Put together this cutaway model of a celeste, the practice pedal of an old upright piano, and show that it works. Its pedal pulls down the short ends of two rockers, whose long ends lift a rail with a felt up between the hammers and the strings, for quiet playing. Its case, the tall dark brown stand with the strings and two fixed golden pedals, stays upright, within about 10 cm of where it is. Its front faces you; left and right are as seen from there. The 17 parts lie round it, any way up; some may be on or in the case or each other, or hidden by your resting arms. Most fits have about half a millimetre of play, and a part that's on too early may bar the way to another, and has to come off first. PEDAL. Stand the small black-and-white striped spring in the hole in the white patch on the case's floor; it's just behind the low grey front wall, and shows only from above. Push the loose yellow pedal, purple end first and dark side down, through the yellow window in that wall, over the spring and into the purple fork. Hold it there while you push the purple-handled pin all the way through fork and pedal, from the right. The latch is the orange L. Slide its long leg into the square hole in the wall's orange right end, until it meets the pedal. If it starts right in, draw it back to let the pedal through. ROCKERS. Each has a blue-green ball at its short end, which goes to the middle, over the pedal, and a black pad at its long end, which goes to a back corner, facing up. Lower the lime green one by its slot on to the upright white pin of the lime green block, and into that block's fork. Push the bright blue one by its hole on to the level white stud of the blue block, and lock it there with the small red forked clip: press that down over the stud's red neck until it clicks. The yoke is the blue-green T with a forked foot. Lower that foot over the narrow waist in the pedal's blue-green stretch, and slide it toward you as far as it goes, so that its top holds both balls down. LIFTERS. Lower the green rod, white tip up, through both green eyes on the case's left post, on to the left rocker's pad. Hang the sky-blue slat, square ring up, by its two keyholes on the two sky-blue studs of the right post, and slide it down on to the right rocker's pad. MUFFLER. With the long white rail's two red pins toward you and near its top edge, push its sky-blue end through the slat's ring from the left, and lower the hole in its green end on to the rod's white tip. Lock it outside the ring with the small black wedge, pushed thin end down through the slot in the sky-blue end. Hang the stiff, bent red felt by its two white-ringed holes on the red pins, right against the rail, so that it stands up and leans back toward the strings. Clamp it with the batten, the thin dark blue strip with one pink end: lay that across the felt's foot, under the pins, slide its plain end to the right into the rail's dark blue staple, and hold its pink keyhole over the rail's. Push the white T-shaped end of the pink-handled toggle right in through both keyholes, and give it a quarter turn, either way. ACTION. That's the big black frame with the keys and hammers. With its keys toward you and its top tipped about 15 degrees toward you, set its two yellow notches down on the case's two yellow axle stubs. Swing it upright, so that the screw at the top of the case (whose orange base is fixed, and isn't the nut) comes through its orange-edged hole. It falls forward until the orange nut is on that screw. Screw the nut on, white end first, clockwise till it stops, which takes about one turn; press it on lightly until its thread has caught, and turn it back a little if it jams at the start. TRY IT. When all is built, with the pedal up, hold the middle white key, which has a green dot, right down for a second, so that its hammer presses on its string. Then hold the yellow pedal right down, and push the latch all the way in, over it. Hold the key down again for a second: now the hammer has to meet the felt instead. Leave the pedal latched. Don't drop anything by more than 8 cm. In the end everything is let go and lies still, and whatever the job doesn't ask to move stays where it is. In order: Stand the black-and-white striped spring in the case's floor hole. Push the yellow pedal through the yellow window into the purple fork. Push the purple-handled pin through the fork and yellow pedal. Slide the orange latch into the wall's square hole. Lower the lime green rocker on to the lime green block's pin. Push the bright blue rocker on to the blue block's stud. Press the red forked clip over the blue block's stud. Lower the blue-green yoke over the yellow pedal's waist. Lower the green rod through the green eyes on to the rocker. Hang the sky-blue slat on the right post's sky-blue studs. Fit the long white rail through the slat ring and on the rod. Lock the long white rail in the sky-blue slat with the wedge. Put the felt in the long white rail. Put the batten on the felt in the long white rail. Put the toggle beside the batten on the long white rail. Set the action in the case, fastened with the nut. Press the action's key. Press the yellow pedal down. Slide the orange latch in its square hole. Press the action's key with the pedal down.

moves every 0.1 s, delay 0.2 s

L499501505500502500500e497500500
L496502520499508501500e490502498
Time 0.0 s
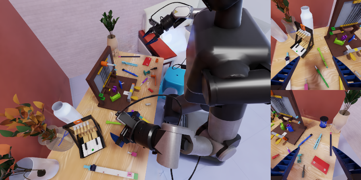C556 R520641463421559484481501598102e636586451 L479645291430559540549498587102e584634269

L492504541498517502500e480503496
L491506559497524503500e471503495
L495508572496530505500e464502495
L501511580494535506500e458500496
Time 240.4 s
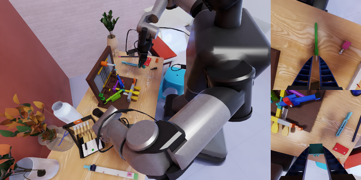C556 R510663415485599507485491598041e554562457 L487691289523597503511501401017e511581255

R494488493500501505490
R495491495500501504490
R495492494499501504490
R493491493499501504490
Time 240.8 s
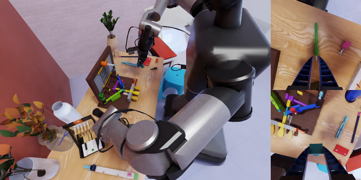C556 R508658412478597506488491599041e555560457 L487691289523597503511501401017e511581255

R493489491499501505490
R493489490499501505490
R494490490499501504490
R493490491499501504490
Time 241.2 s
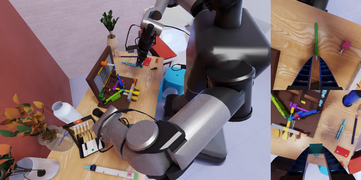C556 R505654409472596505491492599041e555559457 L487691289523597503511501401017e511581255

R492490490499501505490
R495493493500500503490
R495495492500500503490
R493495490499502504490
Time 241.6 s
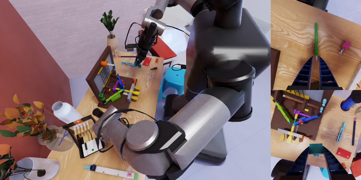C556 R503651406467594505494493600041e554559456 L487691289523597503511501401017e511581255

R492494488499501504490
R492493488499501504490
R492493488499501504490
R492493488499501504490
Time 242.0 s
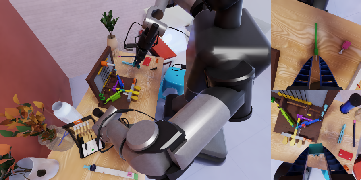C556 R500648402462593505497493600041e551559454 L487691289523597503511501401017e511581255

R492493488499502504490
R494496491499501503490
R494498491499500504490
R492499489499502505490
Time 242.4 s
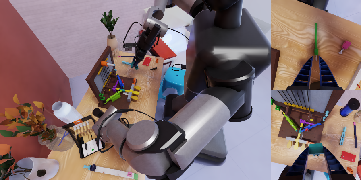C556 R497646399458591505500494600041e549559452 L487691289523597503511501401017e511581255

R493500487499502505490
R493501487499502505490
R493501487499502504490
R493501487499501504490
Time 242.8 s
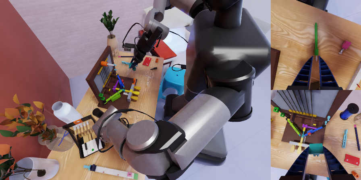C556 R493645394451587505504496600041e546560450 L487691289523597503511501401017e511581255

R495501493500501503490
R495504493500502503490
R493505491500502505490
R493507489500502505490
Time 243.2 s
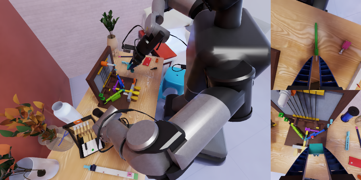C556 R490644390447584505506497600041e543562447 L487691289523597503511501401017e511581255

R493508490499502505490
R493507490499502505490
R495507492500502503490
R495509492500502504490
